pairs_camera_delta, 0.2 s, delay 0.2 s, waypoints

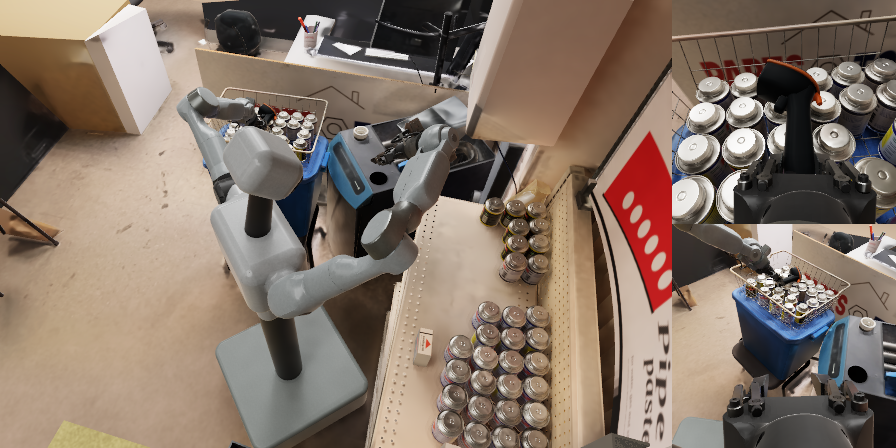R 139 -218 1461, -45 -1 89, 78 -50 39, 54. L -353 -460 2153, 13 1 99, 96 23 -13, 38. Camera 1267, 0 -60 -80

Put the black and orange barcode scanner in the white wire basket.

R: position x=+0 y=+1 z=+0 rotation rx=+0.2 ry=+0.1 rz=-0.2 grip=+1 | L: position x=+2 y=+5 z=+5 rotation rx=-0.2 ry=+0.3 rz=-0.3 grip=-38
